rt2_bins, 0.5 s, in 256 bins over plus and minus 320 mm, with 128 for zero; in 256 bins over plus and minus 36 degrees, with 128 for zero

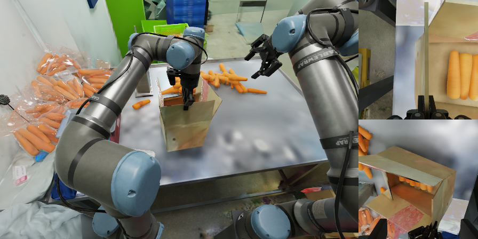R 465 -230 560, 17 46 -87, -96 -14 -26, 88. L 422 15 385, -19 10 -98, 96 23 -17, 6. Camera -112 24 935, 64 3 -77, 3 -100 -1

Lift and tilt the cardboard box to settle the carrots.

0 128 128 128 128 128 128 1 119 126 121 130 118 128 255
